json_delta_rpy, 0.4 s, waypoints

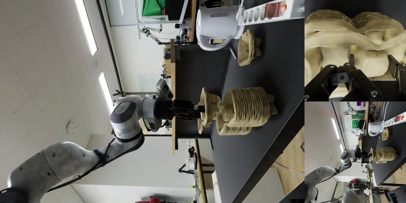R 396 -136 188, -26 -16 -95, -34 -91 25, 56. Camera -30 -588 298, 73 68 11, 7 9 -99

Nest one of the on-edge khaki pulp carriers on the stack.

{"arm": {"position": {"x": 0.8, "y": 4.7, "z": -25.5}, "rotation": {"roll": 1.5, "pitch": -0.7, "yaw": -0.4}, "grip": 0.19}}
